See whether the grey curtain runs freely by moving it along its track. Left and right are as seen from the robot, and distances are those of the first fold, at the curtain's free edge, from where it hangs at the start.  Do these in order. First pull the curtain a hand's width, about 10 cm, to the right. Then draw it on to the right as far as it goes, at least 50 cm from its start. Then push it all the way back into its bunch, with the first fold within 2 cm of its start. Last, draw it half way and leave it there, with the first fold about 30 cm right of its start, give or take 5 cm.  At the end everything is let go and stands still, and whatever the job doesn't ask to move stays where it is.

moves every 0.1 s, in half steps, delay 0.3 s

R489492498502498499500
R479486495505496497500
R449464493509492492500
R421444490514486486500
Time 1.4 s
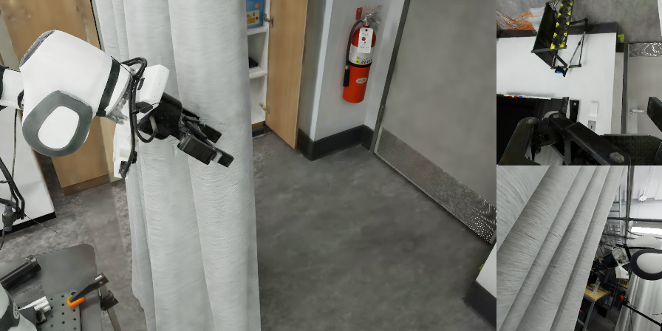C539 R496622408576564512472515595088e337569368

R387418497518480481500
R362402503522476476500
R354396523522474476500
R354398538522474476500
R374412549520476477500
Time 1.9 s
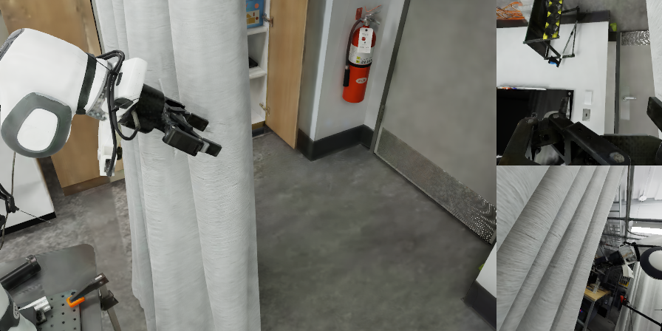C539 R489614408579558521468510594088e330574359

R396424553518478481500
R424444551514482486500
R444456550512486489500
R462472537509492492500
R476480528508494494500
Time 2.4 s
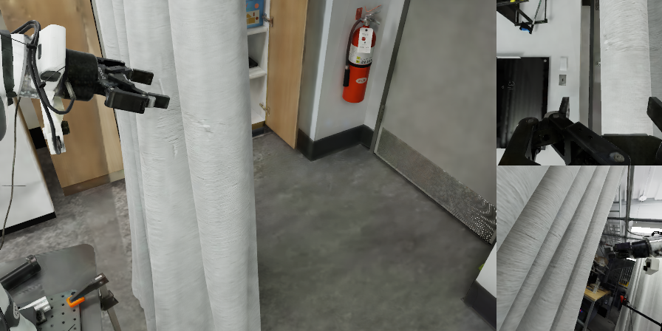C539 R468594417582541540455503589088e314592342

R485486517507498496500
R491490508505498497500
R493494504
R495494503
R494494502
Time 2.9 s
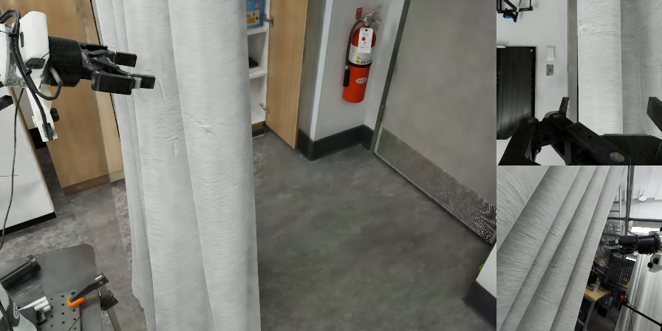C539 R462589423581536546450502587088e313596338

R494494502
R494496502
R496498501
hold
hold
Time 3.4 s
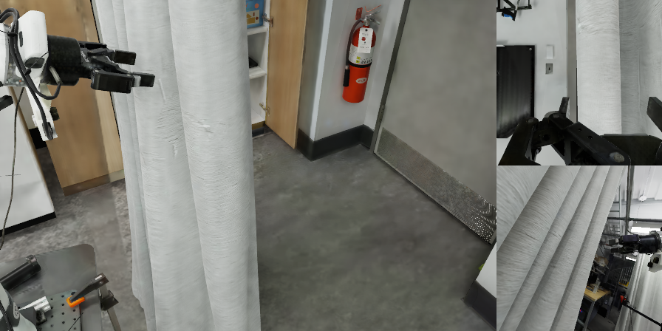C539 R462589423581536546450501587088e313596338

hold
hold
hold
hold
R509498506501502497500
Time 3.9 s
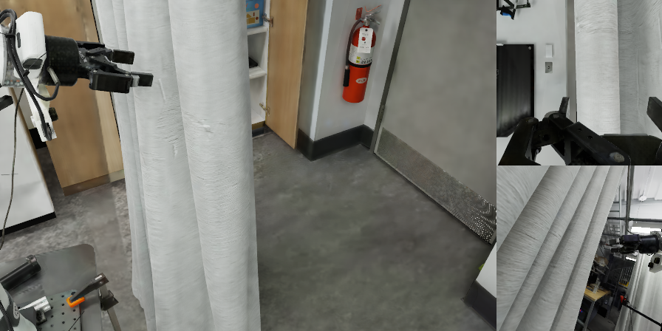C539 R461588424581535547450501587088e313596338

R518494512504502495500
R545490528507502488500
R573488540509504484500
R595494552510504483500
R612500560510506483500
R611506553508506490500
R603504549502504496500
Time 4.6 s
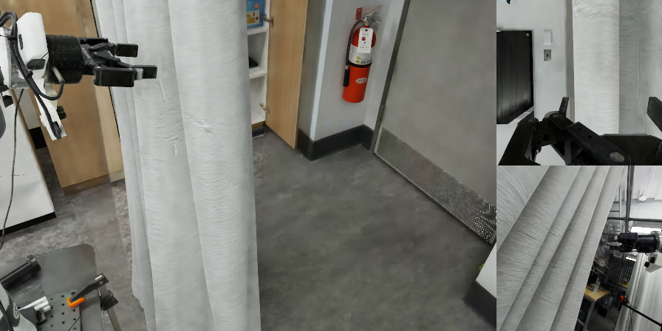C539 R464585427584525548450501587088e316592340

R585498537
R566490530
R551486521
R541488514
R532490508
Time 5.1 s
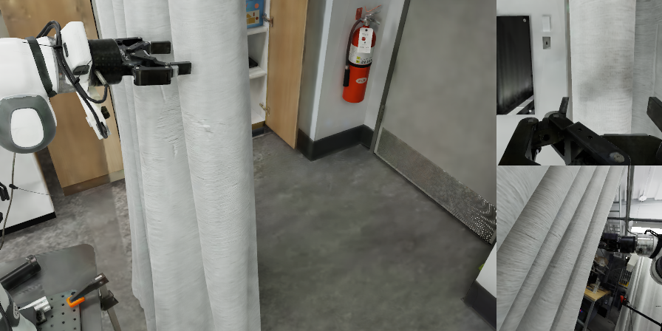C539 R477587434586518548451500587088e330575350

R527492504
R524492503
R523492502
R521494503
R514498503
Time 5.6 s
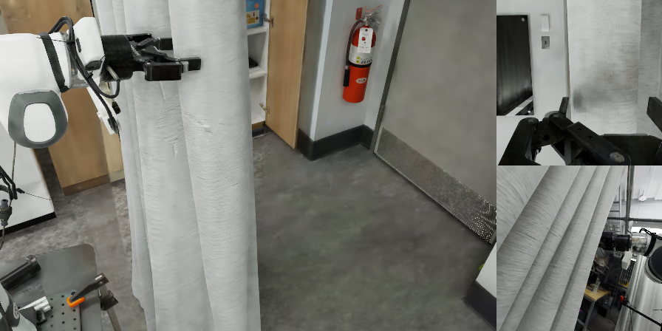C539 R480587436586518548451500587088e335572352

R508500504
hold
hold
R494500499
R496500498
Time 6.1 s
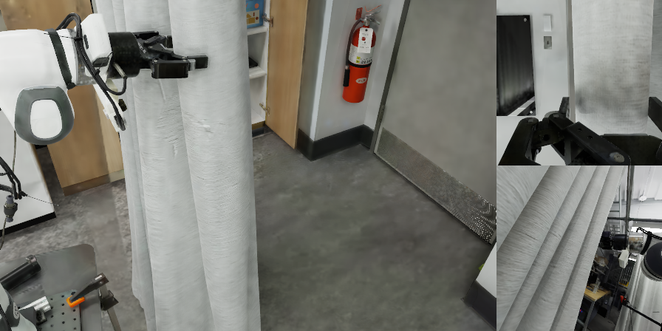C539 R484586437586518547452500588088e337570354

R496500498
R496500498
R496500498
R495500496
R495500496
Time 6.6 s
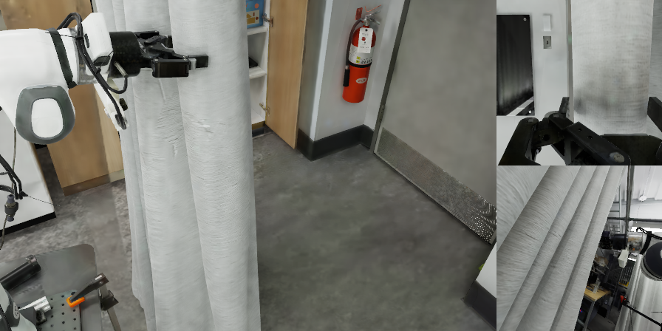C539 R484586437586518547452501588088e337570354

R495500496
R497500495500500500460
R497502495500500500460
R498502497500500500460
R499504496500500500460
R506504484500500500460
R514504471500500500460
R534504436
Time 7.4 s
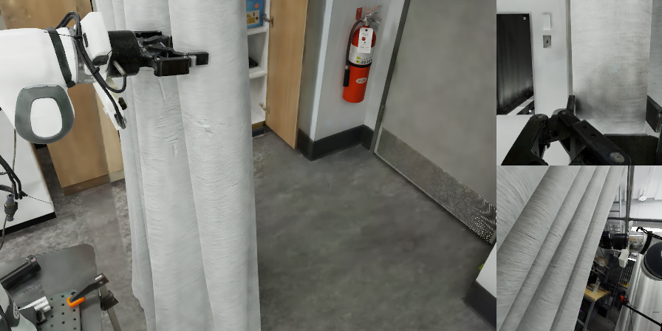C539 R483585437586518547452501588076e337570354

R551504408
R559504398
R559504398
R544504425
R532504447
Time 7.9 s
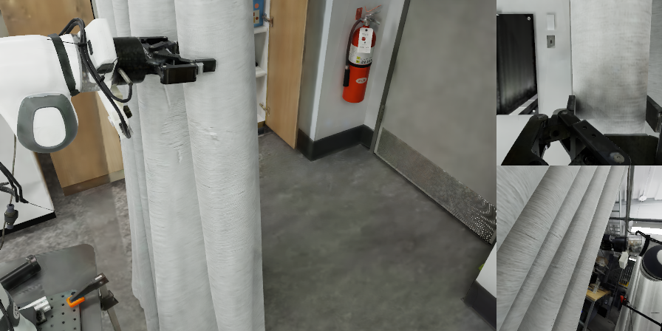C539 R488585428587518547452501588075e340570349

R518504473
R509504489
R505504497
R504504499
R504504499
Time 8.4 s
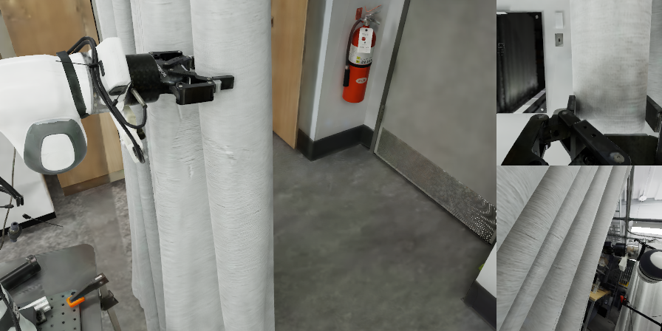C539 R495585416587516547453500588075e345572339

R504504499
R503504501
R501504502
R501504504
R500504507
R500504507
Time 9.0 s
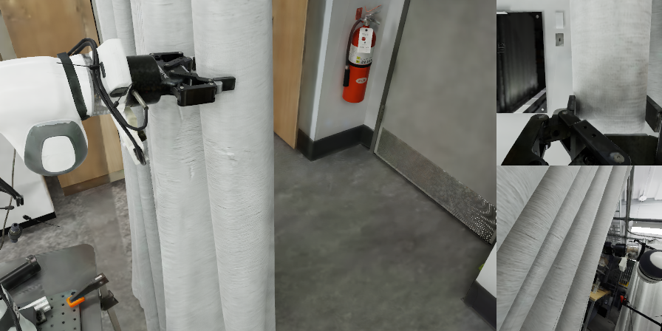C539 R496585415587516547453500588075e346572339

R500504507
R500504507
R500504507
R507504496
R514504481
